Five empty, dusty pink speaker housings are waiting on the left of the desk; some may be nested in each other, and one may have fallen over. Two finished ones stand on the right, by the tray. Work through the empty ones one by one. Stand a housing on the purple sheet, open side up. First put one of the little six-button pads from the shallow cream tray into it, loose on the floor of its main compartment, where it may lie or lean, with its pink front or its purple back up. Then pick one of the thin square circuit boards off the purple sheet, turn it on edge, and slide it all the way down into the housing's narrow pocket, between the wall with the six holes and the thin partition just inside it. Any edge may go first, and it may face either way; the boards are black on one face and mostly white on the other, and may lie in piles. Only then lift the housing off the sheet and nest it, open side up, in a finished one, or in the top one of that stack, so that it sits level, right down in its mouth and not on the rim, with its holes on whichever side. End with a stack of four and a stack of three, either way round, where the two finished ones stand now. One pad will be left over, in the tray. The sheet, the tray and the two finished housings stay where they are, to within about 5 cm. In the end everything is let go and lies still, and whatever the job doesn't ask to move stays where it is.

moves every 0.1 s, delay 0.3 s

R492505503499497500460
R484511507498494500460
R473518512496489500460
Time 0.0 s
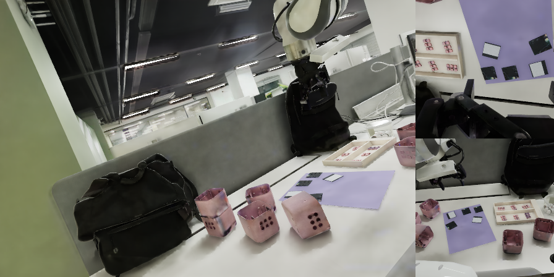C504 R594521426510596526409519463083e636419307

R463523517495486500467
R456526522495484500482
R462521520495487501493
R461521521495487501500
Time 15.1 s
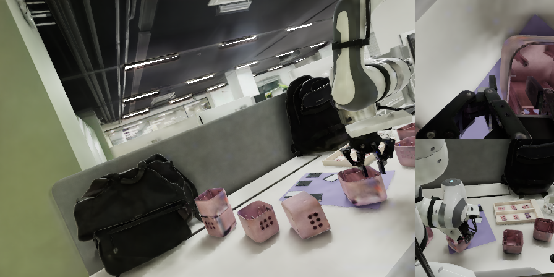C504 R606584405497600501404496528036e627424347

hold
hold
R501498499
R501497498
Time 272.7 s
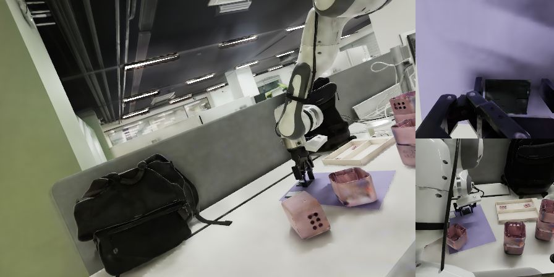C504 R578600464499600499427499432066e619457386

R504501500
R504501500
R504501500
R504501500
R503501500
R502501499
R502501497500499499493
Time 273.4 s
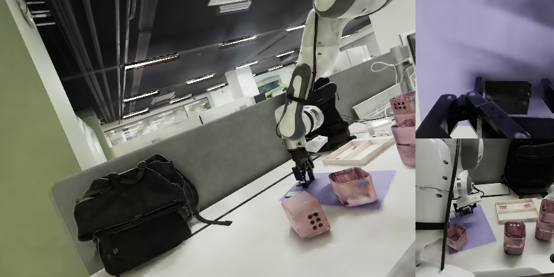C504 R578601464499600499427499432066e619458387

R503501496500499499493
R503501495500499499490
R501502492
R501503491500500499494
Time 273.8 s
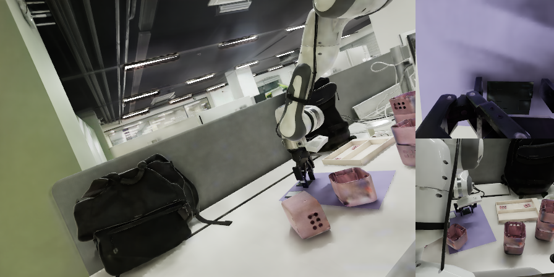C504 R579601464499600500427499432063e619458387

R501503490
R501503490499500499492
R501504490499500499494
R501504490499500499460
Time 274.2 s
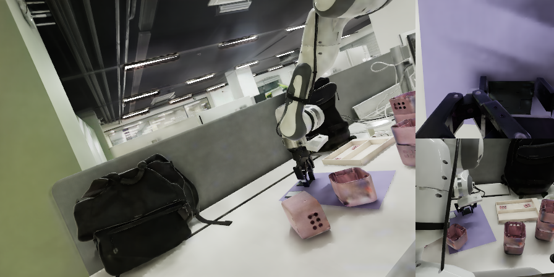C504 R579600465499600500427500432055e619457386

R501504490499500499460
R501495490499500499460
R501487490
R503474484493503498490
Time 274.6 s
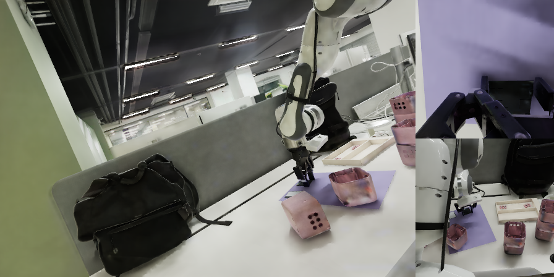C504 R579600465499600501427500432053e619457386

R505461478488506496490
R505457473482509495490
R503457473479512495490
R501463474477514496490
R500470475476515496490
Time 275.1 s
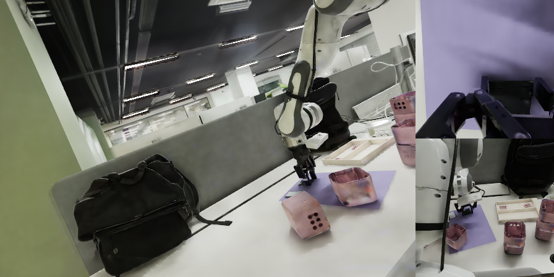C504 R581598461503600494426498433053e619456385

R500474476476515496490
R498478478476515496490
R496481479476515496490
R495482480475515496490
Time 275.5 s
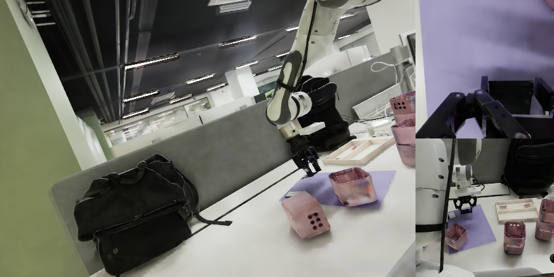C504 R584587453508596472419490442053e620453384

R495483481475515496490
R495482482475516496490
R495481482476516496490
R495480482476516495490
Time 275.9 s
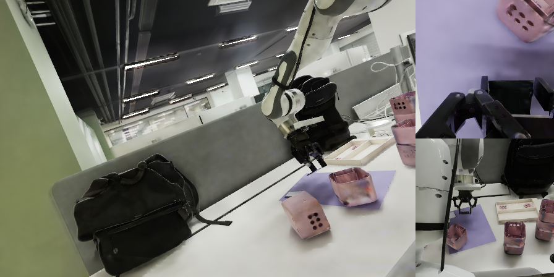C504 R587582446510586449412484455053e620458387

R496479482476515495490
R496478482476515495490
R496478483476515495490
R496477483475515495490
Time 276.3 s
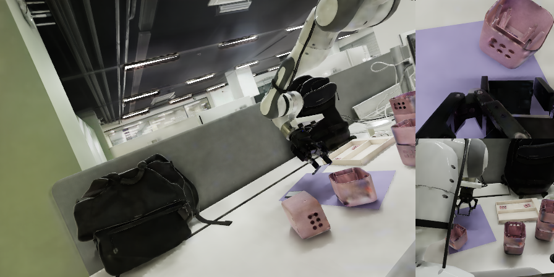C504 R589577438507570429406481471053e621466392

R497477483475515495490
R497477483475515495490
R498476484476514495490
R498475484476514495490
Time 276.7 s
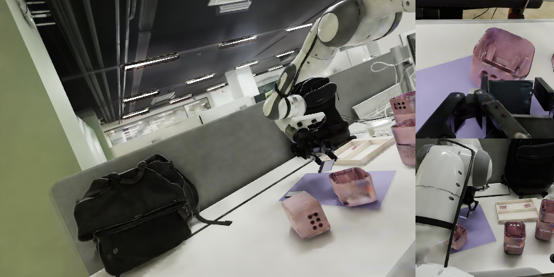C504 R590572431502551414402483488053e622476395

R498474484476514494490
R499473483475514494490
R499474483475513494490
R500475484476513495490
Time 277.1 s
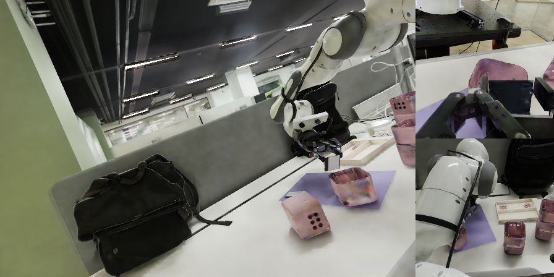C504 R592567425493530405401488504053e625484398

R499483489482510496490
R497490494488507498490
R495494496493504499490
R493495498495503500490
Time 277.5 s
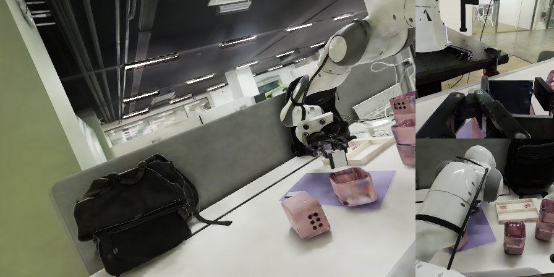C504 R593563419482509402402497518053e629489400

R493495499495502500490
R493495500496502500490
R493494501496502500490
R493492502497502500490
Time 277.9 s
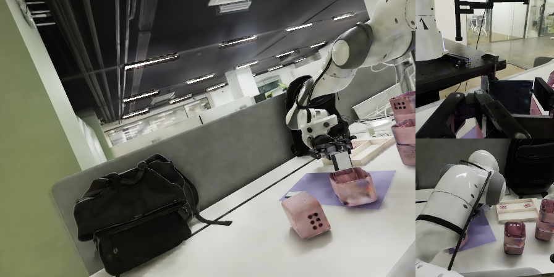C504 R594565418479503402402499521053e631492400

R493490503497502500490
R493489503498502500490
R493489503
R493489503
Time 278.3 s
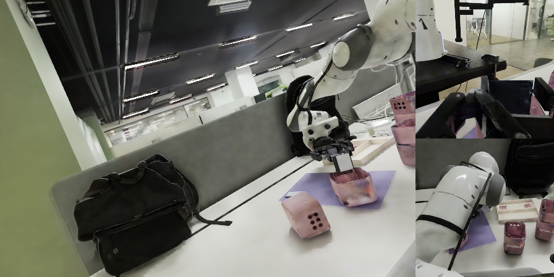C504 R594566417479502402402500521053e631493400

R495490503
R497492502
R499495502
R499497501
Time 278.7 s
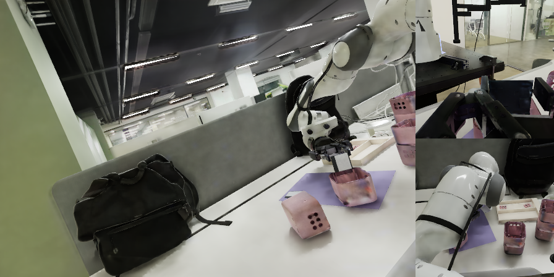C504 R593565417478501403403500522053e631493400

hold
hold
hold
hold
